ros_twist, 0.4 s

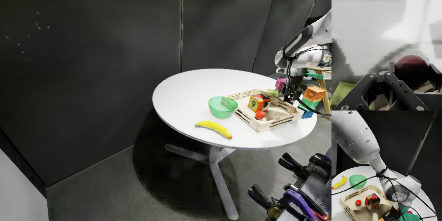R 455 -509 25, -15 6 -99, -73 66 15, 53. Camera 198 525 542, 69 -46 -56, -57 -82 -4

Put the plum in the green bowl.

twist: {linear: {x: 0.029, y: 0.053, z: 0.189}, angular: {x: -0.05, y: 0.02, z: -0.16}}
gripper: {position: 0.033}
